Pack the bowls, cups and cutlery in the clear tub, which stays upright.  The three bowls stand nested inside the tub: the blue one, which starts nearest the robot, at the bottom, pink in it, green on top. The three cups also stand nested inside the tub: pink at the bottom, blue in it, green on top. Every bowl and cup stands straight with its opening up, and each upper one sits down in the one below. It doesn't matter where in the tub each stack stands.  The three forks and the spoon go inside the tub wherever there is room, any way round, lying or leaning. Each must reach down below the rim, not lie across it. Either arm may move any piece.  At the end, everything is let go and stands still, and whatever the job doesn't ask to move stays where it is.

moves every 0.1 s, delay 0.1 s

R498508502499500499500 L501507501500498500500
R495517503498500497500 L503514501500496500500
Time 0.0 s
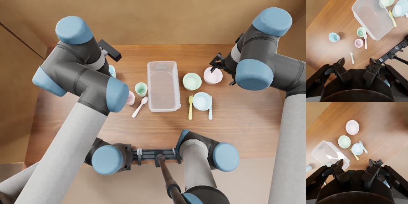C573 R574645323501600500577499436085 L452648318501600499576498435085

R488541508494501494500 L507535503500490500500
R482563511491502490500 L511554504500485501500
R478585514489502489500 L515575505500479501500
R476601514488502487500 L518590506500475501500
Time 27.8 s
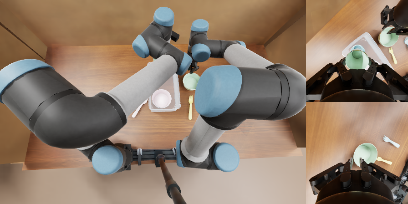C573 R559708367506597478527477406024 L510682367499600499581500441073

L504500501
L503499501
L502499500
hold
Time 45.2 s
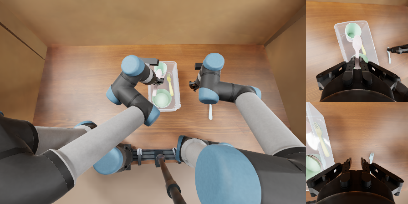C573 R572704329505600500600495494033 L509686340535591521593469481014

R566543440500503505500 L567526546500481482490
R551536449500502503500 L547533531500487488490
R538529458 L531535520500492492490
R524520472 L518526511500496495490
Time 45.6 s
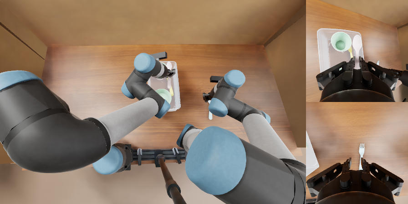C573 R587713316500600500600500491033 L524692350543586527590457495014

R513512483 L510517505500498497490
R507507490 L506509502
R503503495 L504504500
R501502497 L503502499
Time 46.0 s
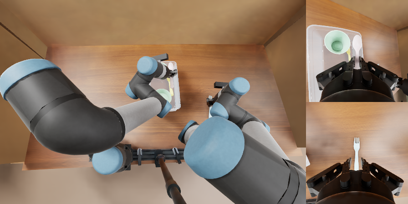C573 R590716312500600500600500491033 L526696352544585528589455496014

R500501498 L502500499
L502500499
hold
hold
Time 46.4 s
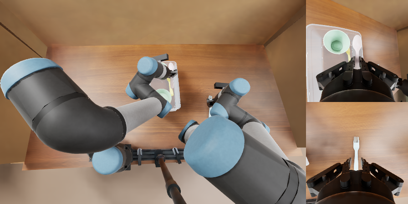C573 R590716311500600500600500491033 L526696352545585528589454496014

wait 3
R500506501 L500506500
R500512501 L500513500
R500520501 L500532500
R500526501 L500548500
R500526501 L500555500
R500525500 L499556500
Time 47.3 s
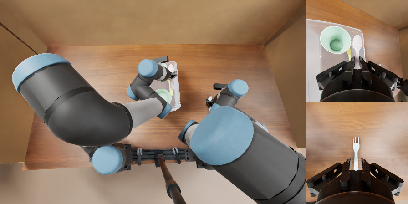C573 R591720312500600500600500491033 L527703352545585528589454496014

R499518500 L499547499
R499512500 L499538499
R499506500500501500467 L499525499
R499503500500501500467 L499516499
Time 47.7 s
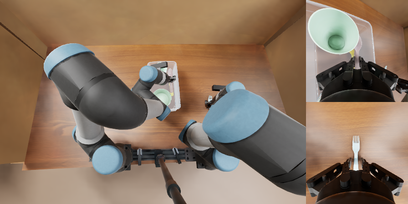C573 R591725312500600500600500491033 L527714352545585528589454496014

R499500500500501500467 L499508500500500501514
R499499500 L499503500500500501510
R495495504500500500479 L499500500500500501510
R491491508500500500487 L499499500500500500510
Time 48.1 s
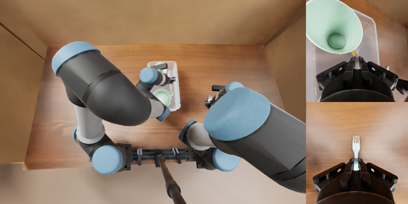C573 R590725312500600500600500490013 L527717352545585528589455496018

R479481522500500500487 L499490500
R468472535500500500487 L498482501
R454462547501499498490 L489461500500500502500
R443455555501498497490 L480443499499500503500
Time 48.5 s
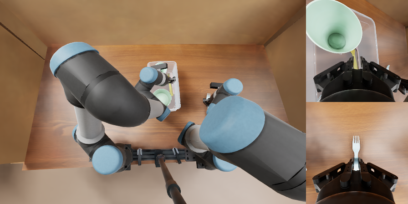C573 R585721317500600500599500490013 L526715351544585527589455496024

R432450556503497492490 L456435497496499508500
R424447554504496488490 L436432495493498511500
R418445550506494484490 L415443493491498515500
R414444546507493481490 L401453491489497517500
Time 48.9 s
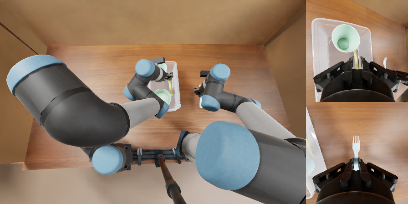C573 R569709330507600502599493493013 L516700351538590524592461499024

R412444544508492479490 L392463489488497518540
R410445542509492478490 L387469488487497519540
R412448541509492478490 L384472488487497520540
R413452540509492478490 L383474488486497520540
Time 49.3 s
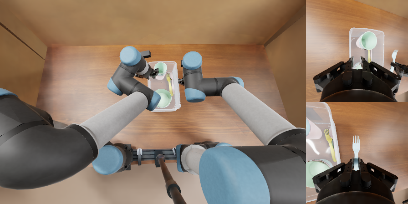C573 R551698339522597508598478497013 L493693348525596516597475504032

R425474534508493481490 L387478488487497520540
R437495529506494484490 L391482489487497519531
R456511520504496489490 L412490491490498515521
R471522513503497493490 L432497493493498511520
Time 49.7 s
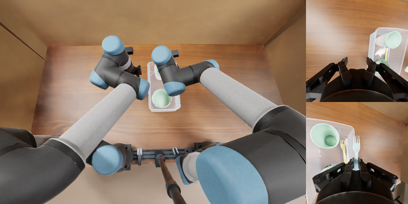C573 R533691348537592516593463501013 L466688345508600505599492508072

R483519508502498496490 L456500496496499507506
R491513505 L473500498498499504500
R495507503 L485500499
R498503502 L492499500
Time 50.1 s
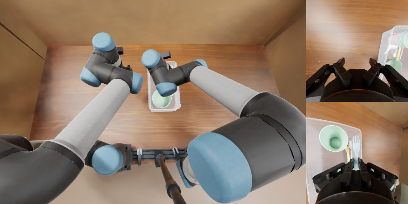C573 R527696350540590518591459502013 L453688344500600500600500509085

R499501501 L496499501
L497499501
L498499501
hold
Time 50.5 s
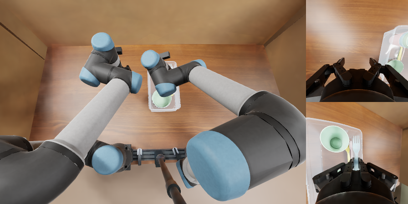C573 R527696350541590518591458502013 L453688344500600500600500510085

hold
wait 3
R500507500
R499513499
R499531499
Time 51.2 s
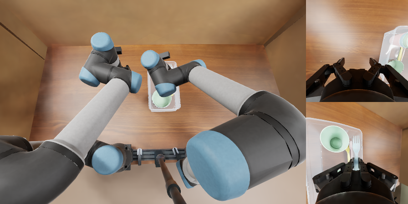C573 R527697350541589518591458502013 L452688344500600500600500510085

R500548499
R500554499
R500555499
R500547498
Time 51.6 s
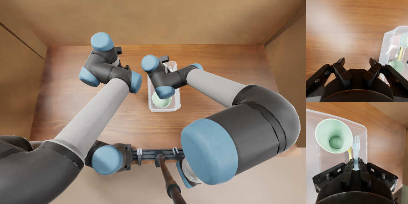C573 R527707350541589519591458502013 L452688344500600500600500510085

R501538498
R501525498
R501516498
R501508499499501500514
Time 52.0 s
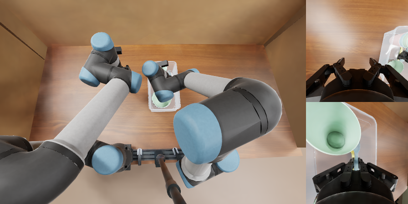C573 R527716350541589519591458502013 L452688344500600500600500510085

R501504499499501500511
R501501499500501500511
R500499499500501500511
R500491500500500500506
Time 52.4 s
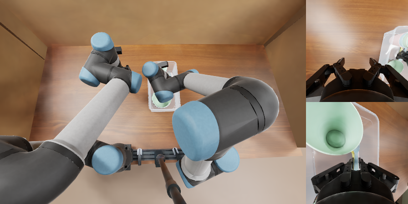C573 R527717350541590518591458502021 L452688344500600500600500510085

R500484500
R500464500
R500446501
R504428501
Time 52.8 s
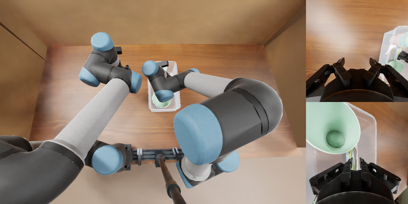C573 R527712350541590518591458502024 L452688344500600500600500510085

R508415501499500502500
R527423500497500506500
R544434500495499511500
R567456499493499516540
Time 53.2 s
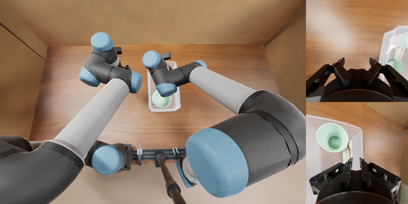C573 R529696350539590517591460503024 L452688344500600500600500510085

R583473499492498520540
R594487498490498523540
R601496497490498524540
R598500497490498524540
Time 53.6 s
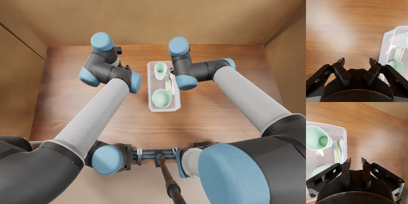C573 R547688350525596510596474506043 L452688344500600500600500510085

R594501496491498523535
R576501496493499518521
R560501496494499514521
R539500497496499509512
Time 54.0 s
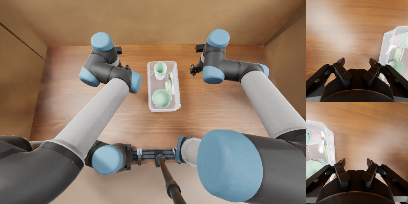C573 R570688350507600502599493509078 L452688344500600500600500510085

R523499499498500506500
R512499500499500503500
R506499500
R503499500
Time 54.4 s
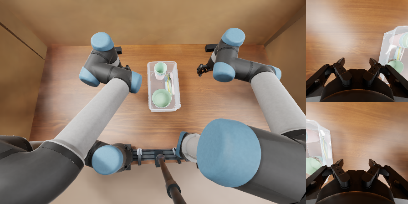C573 R577688349501600500600499509085 L452688344500600500600500510085

R502499500
hold
hold
hold
